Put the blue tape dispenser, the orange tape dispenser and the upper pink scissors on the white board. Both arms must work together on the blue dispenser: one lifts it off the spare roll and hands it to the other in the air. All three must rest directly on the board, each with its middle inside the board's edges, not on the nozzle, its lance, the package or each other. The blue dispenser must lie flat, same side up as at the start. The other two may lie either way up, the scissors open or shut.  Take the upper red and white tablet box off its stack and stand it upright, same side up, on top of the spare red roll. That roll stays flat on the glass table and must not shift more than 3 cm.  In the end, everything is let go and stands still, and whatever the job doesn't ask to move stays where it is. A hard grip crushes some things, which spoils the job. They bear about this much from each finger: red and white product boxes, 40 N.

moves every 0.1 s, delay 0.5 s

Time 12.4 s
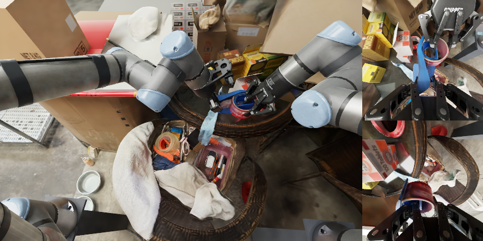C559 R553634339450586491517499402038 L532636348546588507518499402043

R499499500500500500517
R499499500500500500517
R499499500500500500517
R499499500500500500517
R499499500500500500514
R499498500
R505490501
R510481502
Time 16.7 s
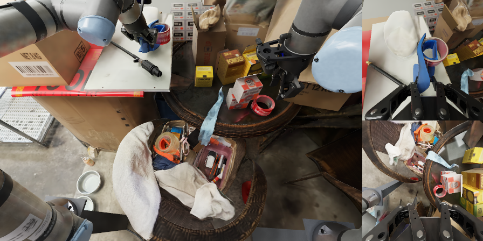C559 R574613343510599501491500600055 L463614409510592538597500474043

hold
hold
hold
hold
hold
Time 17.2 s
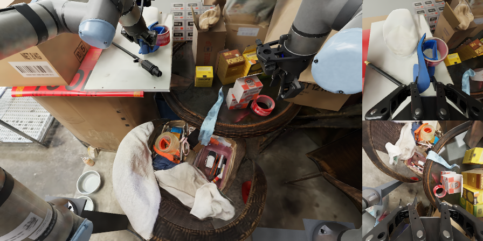C559 R574614343510599501490500600055 L462616409511592538597500474043

hold
L500500500
L500501500
L500502500
L500503500
L500504500
L500505499
L500505499
L500505499
L500505500
L500505500
L501505500
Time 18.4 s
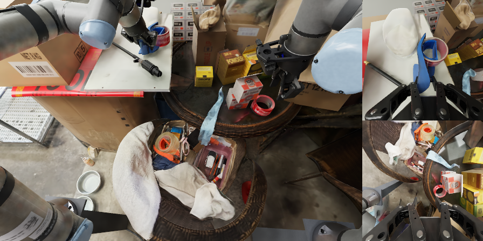C559 R574614343510599501491500600055 L462617409511592538597500474043

L500504500
L500505500
L500505500
L500505499
L500505499
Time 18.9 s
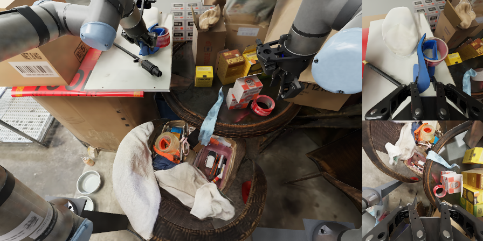C559 R574614343510599501491500600055 L462618409511592538597500474043

L500504499
L500505500
L501505500
L501505500
L500505500
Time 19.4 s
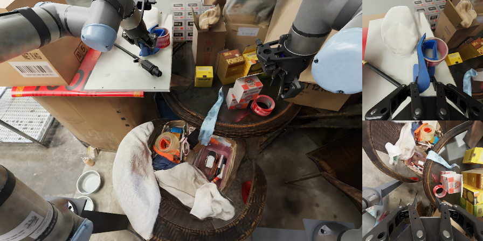C559 R574614343510599501491500600055 L462619409511592538597500474043

L500504499
L500504499
L500505499
L500505499
L500506499
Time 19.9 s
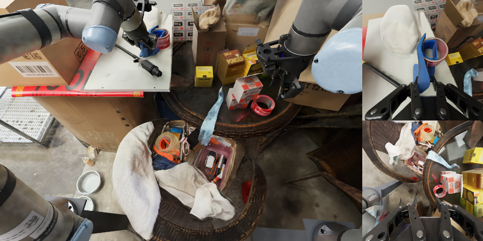C559 R574614343510599501491500600055 L462620409511592538597500474043

L500505499
L500504500
L500500500
hold
hold
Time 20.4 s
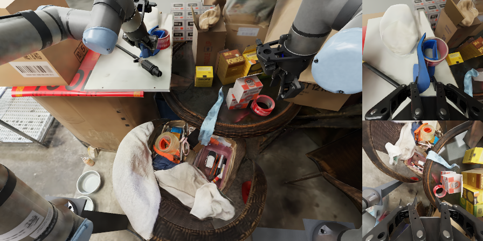C559 R574614343510599501491500600055 L462621409511592538597500474043

hold
hold
hold
hold
hold
R500500500500500500532 L500500500500500500522
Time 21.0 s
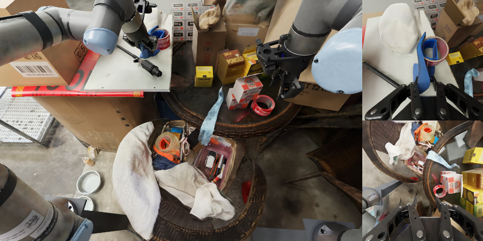C559 R574614343510599501491500600055 L462621409511592538597500474043

R500500500500500500532 L500500500500500500522
R500500500500500500532 L500500500500500500522
R500500500500500500532 L500500500500500500522
R500500500500500500517 L500499500500500500519
hold
R496501504500499498500 L500489496
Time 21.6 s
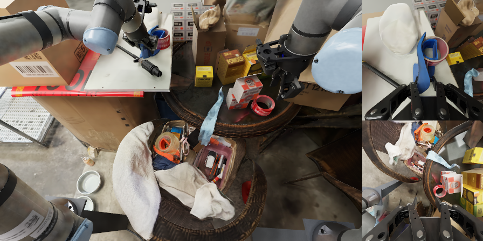C559 R574614343510599501491500600055 L462621409510592538597500474043

R492503509500498497500 L499480493
R484505519501497493500 L499461481
R478507527502496490500 L499446470500498500500
R469510537503495486500 L501450447500489500500
R463512545503494484500 L502459428500479500500
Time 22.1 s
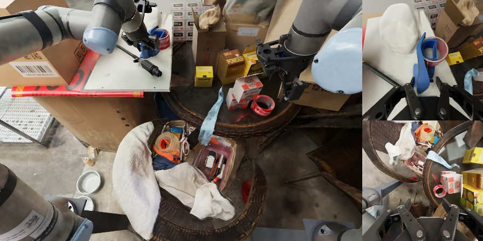C559 R574614343510599501491500600087 L462621409510592538597500474064

R458514551503493482500 L504474412500472500500
R456516555503492481500 L504486402500467500500
R460520555504492480500 L504494396500465500500
R466523554504492480500 L504498394499464500500
R476526549504493481500 L504500393499463500500
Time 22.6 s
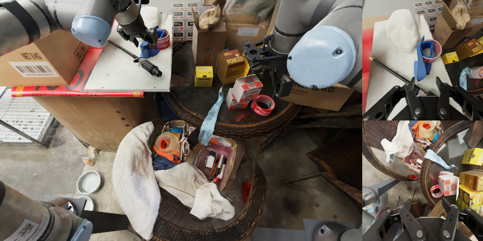C559 R569615349518598503487500599087 L462610402509592538597500477065

R485528544503494483500 L504500392499463500500
R493526537503495486500 L504501397500464500500
R499525530502495488500 L504501402500466500500
R502520523502496491500 L503501415500471500500
R503516517501497493500 L502500426500475500500
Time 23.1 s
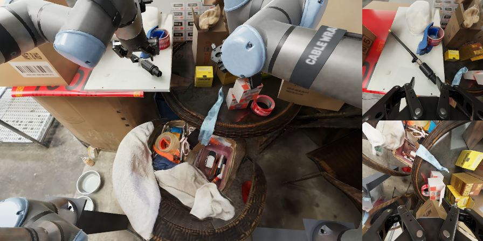C559 R558621365536593508480499598087 L464605373496592538599500510065

R502510511501498496500 L501500443500481500500
R501506507 L501500456500485501500
R501503504 L500500471500490501500
R501501502 L500500483500494501500
L500500491500497500500
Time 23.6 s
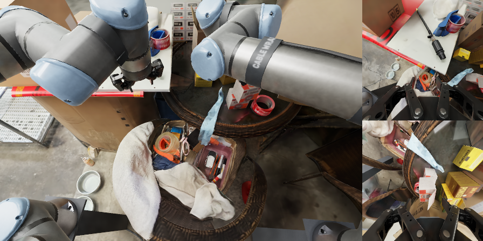C559 R555628375549586513474500597087 L466605344483593534589500545065

L500499496
L500500498
hold
hold
hold
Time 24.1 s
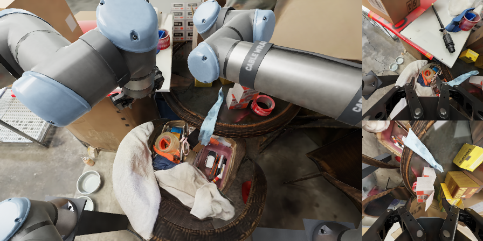C559 R556630377551585514473500596087 L466606331478593531582500558065

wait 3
R505509501
R510519502
R516530504500501500500
R521537505
R523540506
R524541506
R521536505
R518530504
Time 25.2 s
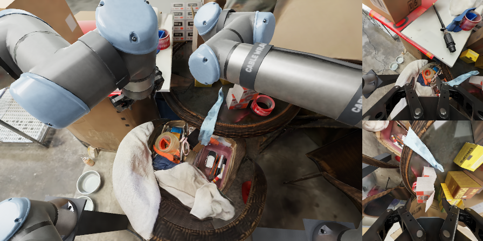C559 R557632378551585514473500596087 L466606330478593531581500558065

R512521503
R508513502
R504507501
R502504501
R501502501
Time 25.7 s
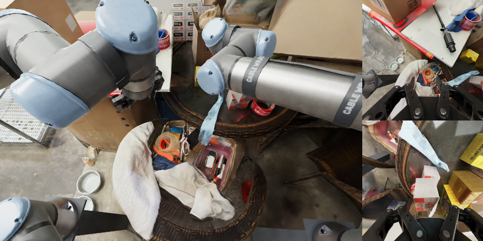C559 R563643379551585514474500597087 L466605330478593531581500558065

hold
hold
hold
hold
hold
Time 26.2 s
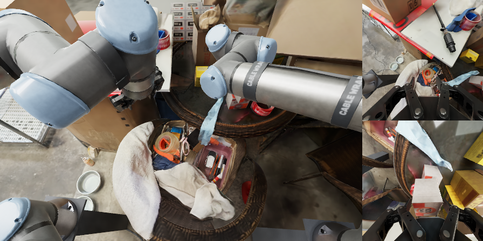C559 R566648380551585514474500597087 L466605330478593531581500558065

R500499500499500500460
R500499500499500500460
R500499500499500500460
hold
R499500499500500500460
R500501499500500500460
R500501499500500500460
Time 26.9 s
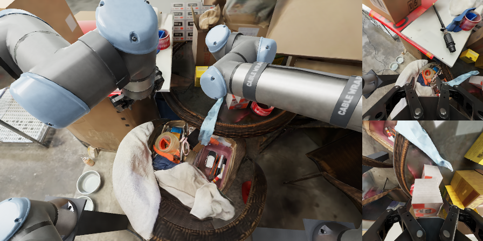C559 R566648380551585514474500597087 L466605330478593531581500558065

R500501499500500500460
hold
hold
hold
hold
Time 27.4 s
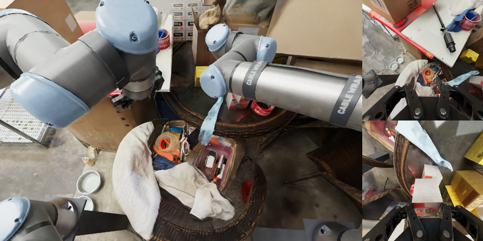C559 R566648380551585513474501597064 L466605330478593531581500558065

R501491497
R502482494
R511480489500491500490
R518481486501482500490
R532487481501469500490
R543493478501459500490
R550497475500453500490
R555499473500449500490
R551502478500453500490
R547505483501457500490
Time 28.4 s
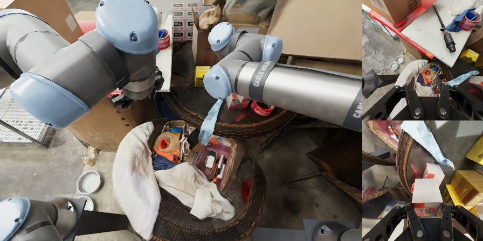C559 R568644377550585516468501595065 L466605330478593531581500558065

R541513496501469500490
R537521506501480500490
R530527514501489500490
R524531518501494500490
R517530516
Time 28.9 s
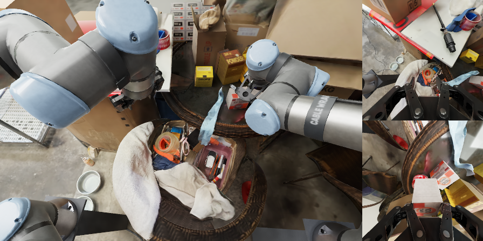C559 R582644370537586536429501570064 L466605330478593531581500558065

R512528512
R507520508
R504513504
R502507502
R501503501
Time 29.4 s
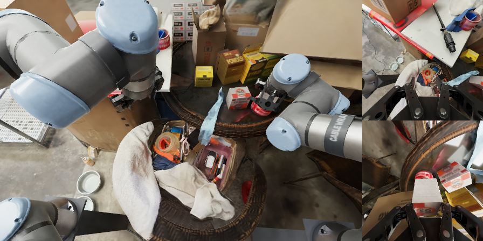C559 R592650372528585544415501553064 L466605330478593531581500558065

hold
hold
hold
hold
R501500501
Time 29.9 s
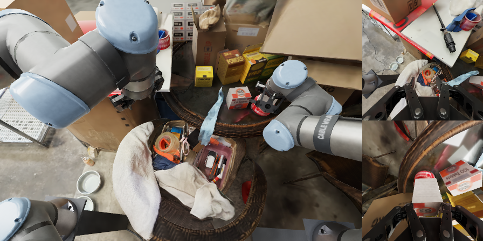C559 R594656374528585545415500552064 L466605330478593531581500558065

R501501500
R500502500
R500503500
R500504500
R500504500
R500504500
R500504500
R500504500
R500504500
R500504500
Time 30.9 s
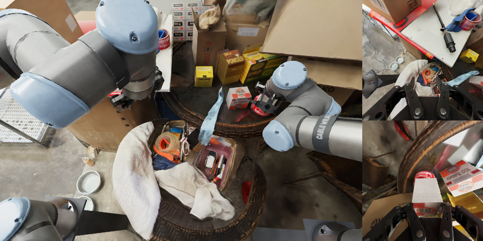C559 R594657374528585545415500552064 L466605330478593531581500558065

R500503500
R500503500
R500503500
R500504500
R500504500
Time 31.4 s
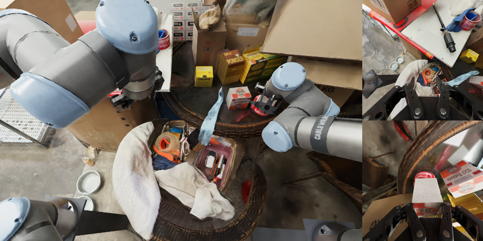C559 R594658374528585545415500552064 L466605330478593531581500558065

R500503500
R500504499
R500500500
hold
R500499499
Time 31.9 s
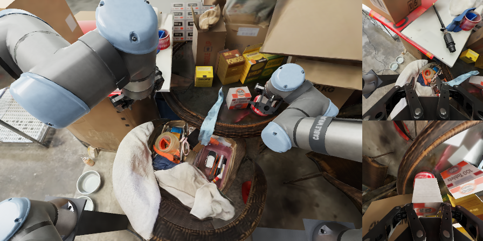C559 R594659374528585545415500552064 L466605330478593531581500558065

R500498499
R500497499
R499496500
R499497500
R499497501
R499497501
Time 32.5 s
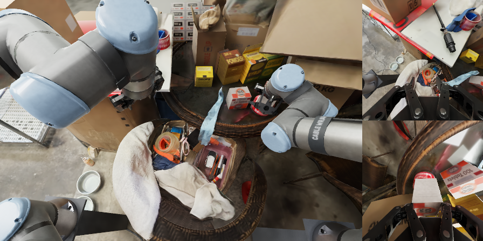C559 R594659375528585545415500552064 L466605330478593531581500558065

R499497501
R499498500
hold
hold
hold
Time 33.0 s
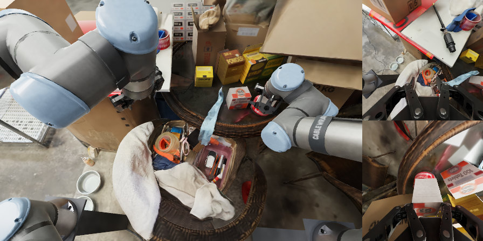C559 R594659375528585545415501552064 L466605330478593531581500558065

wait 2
R500500500500500500523 L501509500500499498512
R500500500500500500523 L502519500500498496512
R500500500500500500523 L505540500500497492512
R500500500500500500523 L507558500499495489512
R500499500500500500518 L509576499499494486500
L510588499499493484500
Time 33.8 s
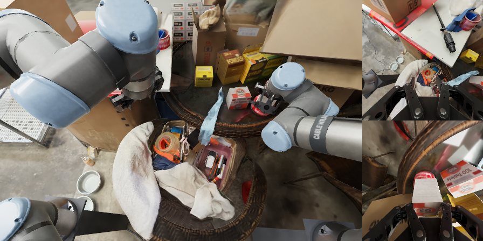C559 R594658375528585545415500552064 L466606330478593531581500558065

R497491496499502501500 L510596499499493482500
R495483491498503502500 L511600499499493482500
R488465481495506505500 L511602498499493481500
R483450472493509507500 L511603498498492481500
R483439458490512509500 L511603498498492481500
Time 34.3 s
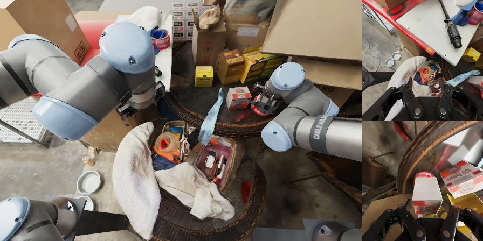C559 R594658375528585545415500552087 L468618331485594529579493561077

R485432446488514511500 L510603499498492481500
R493433433487515512500 L511601504499493483500
R500436424486515512500 L512600510499494486500
R505443422487514511500 L513593517500496490500
R508448423488514511500 L514586522500498494500
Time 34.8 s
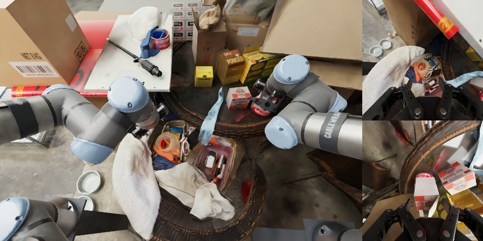C559 R592651371527587540417499556087 L471648331501596528571480567077

R508456431489512509500 L513574523500499497500
R507463440491511508500 L512563523
R506472454493508506500 L510548519
R504479465495506505500 L508537515
R503486477497504503500 L505524510
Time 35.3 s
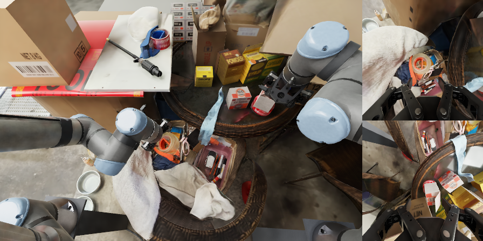C559 R590632351521595525426498568087 L475678333515595527562469572077

R501492487498502502500 L503515506
R501495493 L502508504
R500498497 L501504502
L501502501
hold
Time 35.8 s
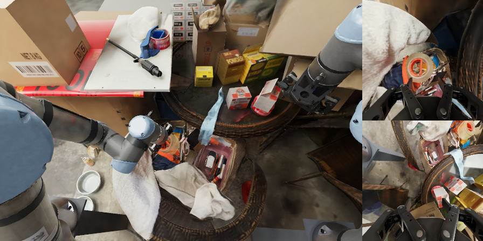C559 R592622335515598514434499575087 L478696339516595527561468572077

hold
hold
hold
L499509506500501500500
L497518512500502500500
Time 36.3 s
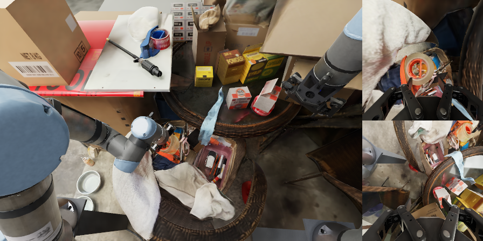C559 R592620332514598513435499576087 L479699340516595527561468572077

L497528518499503500500
L497536521499504500500
L500540520499503500500
L503542518
L504537514
L504532511
L503522507
L502514504
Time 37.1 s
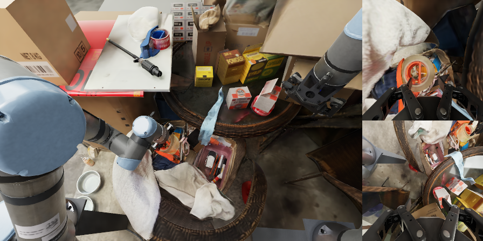C559 R592620332514598513435499576087 L479705344517595527563469571077

L501508502
L500504501
hold
hold
hold
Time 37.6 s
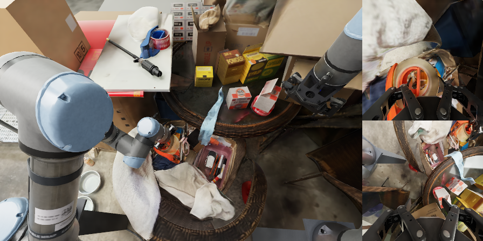C559 R592620332514598513435499576087 L480715348517595526564469570077

hold
hold
hold
hold
hold
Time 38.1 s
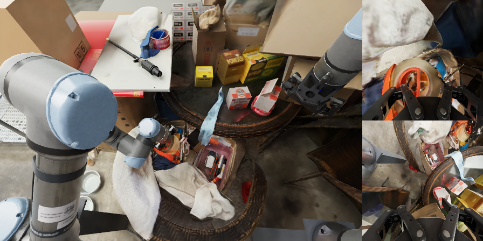C559 R592620332514598513435499576087 L480717348517595526564469570077

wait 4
L501500500500500500460
L501500500500500500460
L500500500500500500460
hold
L500500500500500500460
L500500500500500500460
L500500500500500500460
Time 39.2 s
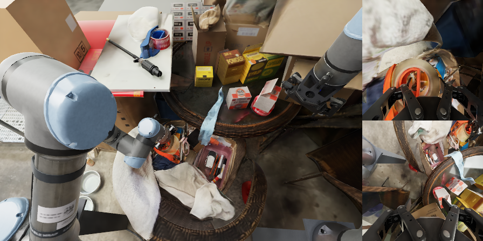C559 R592620332514598513435499576087 L480717348517595526564469570077

L500500500500500500460
hold
hold
hold
hold
